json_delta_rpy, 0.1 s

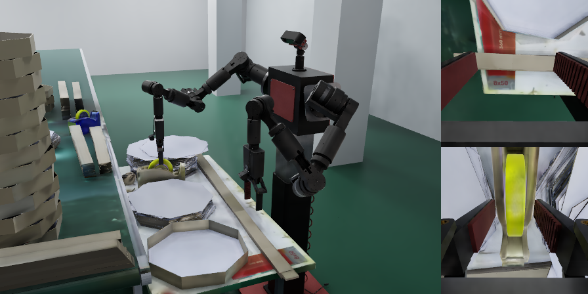R 568 -213 157, 1 -1 -100, -15 -99 0, 49. L 371 475 215, 0 3 -100, 2 -100 -3, 86. Camera 929 1682 921, -32 -88 -34, -94 34 0

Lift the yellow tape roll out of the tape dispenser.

{"right": {"position": {"x": 0.3, "y": 0.6, "z": -0.2}, "grip": 0.12}, "left": {"position": {"x": 8.1, "y": -13.1, "z": -0.2}, "rotation": {"roll": 1.2, "pitch": -1.2, "yaw": -1.3}, "grip": 0.68}}
